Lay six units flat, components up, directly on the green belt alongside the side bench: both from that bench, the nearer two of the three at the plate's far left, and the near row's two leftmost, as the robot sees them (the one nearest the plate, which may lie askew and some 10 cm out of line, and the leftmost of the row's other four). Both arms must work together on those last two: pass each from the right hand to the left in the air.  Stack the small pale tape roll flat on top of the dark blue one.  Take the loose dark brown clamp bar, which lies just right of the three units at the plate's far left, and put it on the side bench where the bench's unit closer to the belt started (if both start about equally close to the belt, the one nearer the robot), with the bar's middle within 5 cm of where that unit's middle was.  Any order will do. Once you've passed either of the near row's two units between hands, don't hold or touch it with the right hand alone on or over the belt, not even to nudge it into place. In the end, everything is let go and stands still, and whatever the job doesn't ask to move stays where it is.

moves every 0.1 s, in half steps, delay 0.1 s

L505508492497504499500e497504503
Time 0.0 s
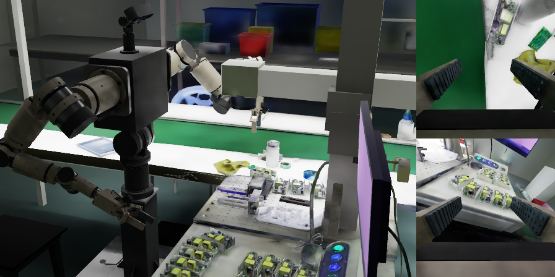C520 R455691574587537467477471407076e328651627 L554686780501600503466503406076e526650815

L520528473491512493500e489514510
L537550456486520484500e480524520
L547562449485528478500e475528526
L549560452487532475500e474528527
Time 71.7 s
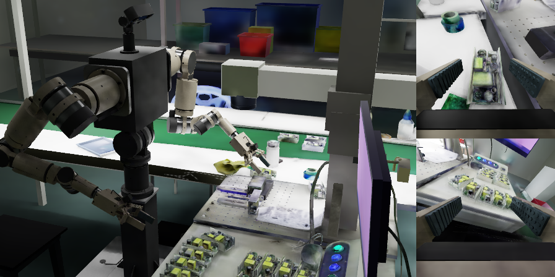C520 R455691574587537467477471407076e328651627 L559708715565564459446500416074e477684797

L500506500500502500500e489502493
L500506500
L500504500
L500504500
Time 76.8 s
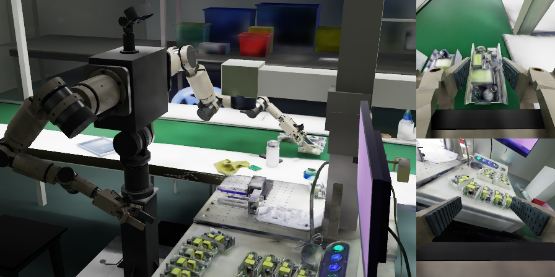C520 R455691574587537467477471407076e328651627 L621708781572564474465500406049e507664832

hold
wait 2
R503504501502502499500e503504503
R511516507505506502500e514514510
R523530515510512505500e530528517
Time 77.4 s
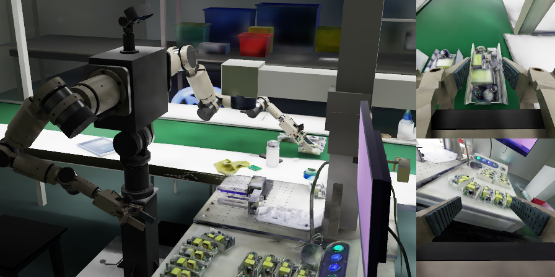C520 R456693575585539465475472407076e330653628 L621708781572564474465500406049e507664832

R535536526516516503500e542540523
R545536535518518502500e555544527
R554530544518520504500e567548531
R559518551518520502500e574546533
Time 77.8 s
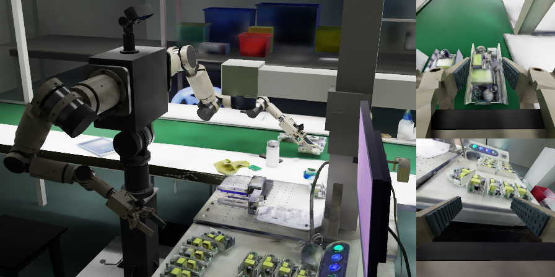C520 R463700580580545460465481408076e339660632 L621708781572564474465500406049e507664832

R562502554517518500500e576540532
R560490553515518499500e577534529
R555478550512516498500e571526525
R544474544509512497500e559518521
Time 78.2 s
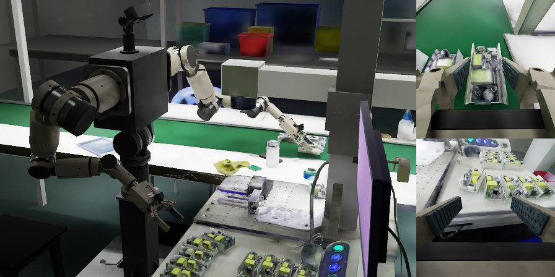C520 R475700591573551454452491413076e354668639 L621708781572564474465500406049e507664832

R533476533507510495500e544512516
R520484518504506499500e529506509
R507492508e512502504
hold
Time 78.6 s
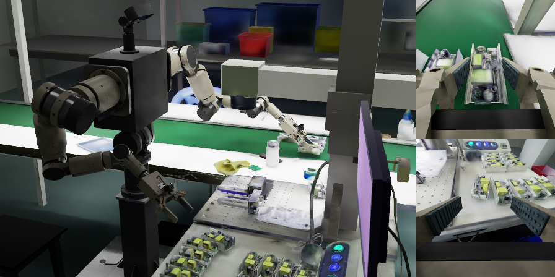C520 R481697597571552452446496416076e363671642 L621708781572564474465500406049e507664832

hold
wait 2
R511502500e511506496
R534508500501504497500e540520487
R562510501503510497500e573532479
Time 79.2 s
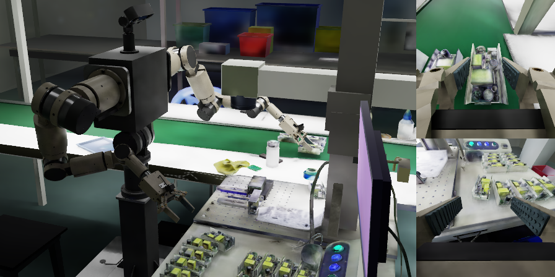C520 R483697597571552452446496416076e366672641 L621708781572564474465500406049e507664832

R579504494502514495500e600534476
R583492489502514493500e603526473
R569486485500514496500e589518476
R545486490499510496500e558508485
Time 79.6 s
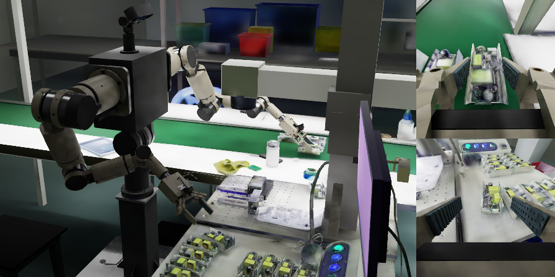C520 R498698596567551446437499422076e383678636 L621708781572564474465500406049e507664832

R518492498e521502494
hold
hold
hold
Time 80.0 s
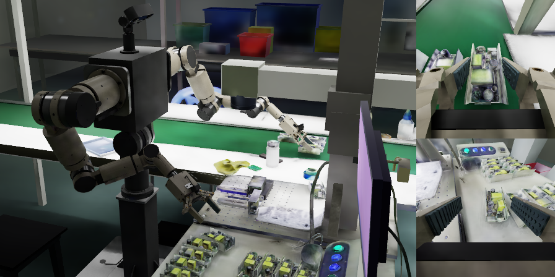C520 R502696595566550444435500424076e390679635 L621708781572564474465500406049e507664832

hold
R500508500500500500460
R500514500500500500460
R499512498500498500461e503512463
R499512498500498500479e504514454
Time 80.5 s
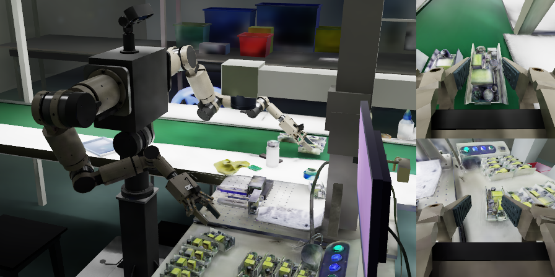C520 R502698595566550444435500424043e389679633 L621708781572564474465500406049e507664832

R502510499497500499495
R502510499
R502510499e506506475
R500508500e507506468 L500504500
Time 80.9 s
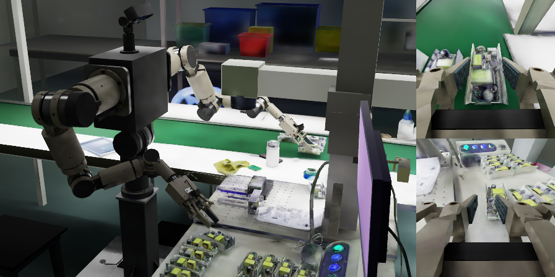C520 R502701595566549444435500424030e390681628 L621708781572564474465500406049e507664832

R502506499 L500508500
R502508499 L498508501
R500506500 L498506501
R500506500 L500506500
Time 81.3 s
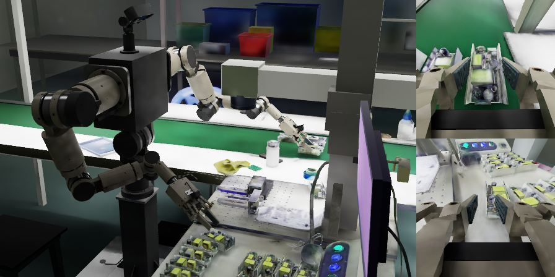C520 R502702595566549444435500424030e391682623 L621709781572564474465500406049e507664832

R500506500e504504477 L500506500
R500504500e507504474 L500506500
R502502499 L501504502
R500504500 L501504502
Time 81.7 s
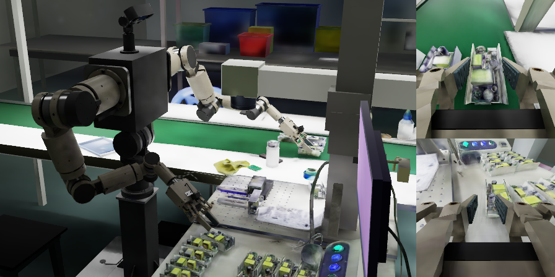C520 R502703595566549444435500424030e391682621 L621710781572564474465500406049e507665831

R500504500 L500506500499498498490
R500506500 L498506501
R500506500 L498506501
R500504500e503502484 L500504500
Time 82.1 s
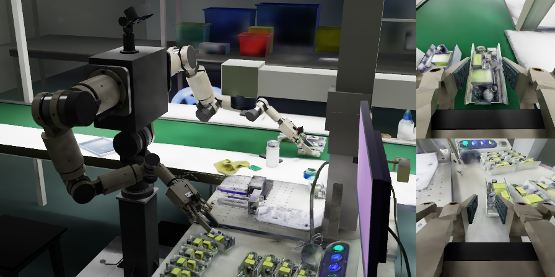C520 R502704595566549444435500424030e391682620 L621711781573564474466500406049e506666831

R500504500e504502482 L500504500
R502504499 L500506500
R500506500 L500506500
hold
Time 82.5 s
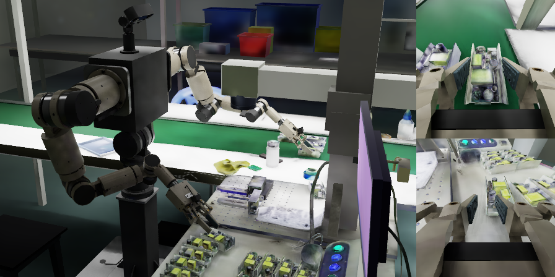C520 R502705595566549444435500424030e392682618 L621712781573564474466500406049e506666830

hold
hold
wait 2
R500500500500498500470 L500500500498500501526
R500500500500498500470 L500500500498500501526
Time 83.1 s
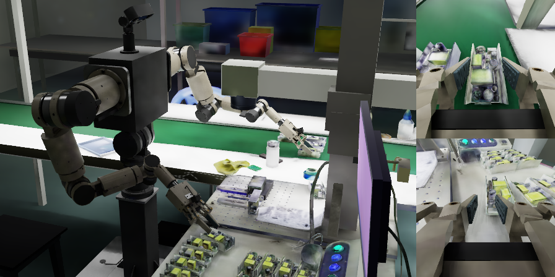C520 R502706595566549444435500424025e392682618 L621712781572564474466500406049e506666830

R500500500501500502480 L500500500500500500523
L500500500500500500507
hold
hold
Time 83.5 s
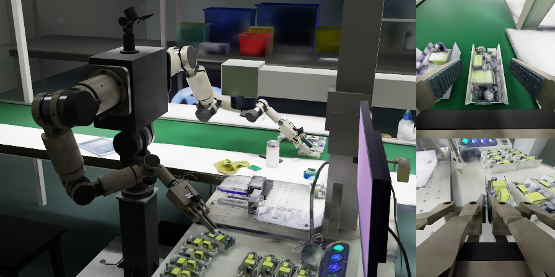C520 R502706595566550444436500423003e392682618 L621712781572564474466500406074e506666831

hold
R499486498 L500486500
R497472499 L500472500
R500450500 L502450499
R502432499 L502432499
R518416519501492497498 L496414478502508499500
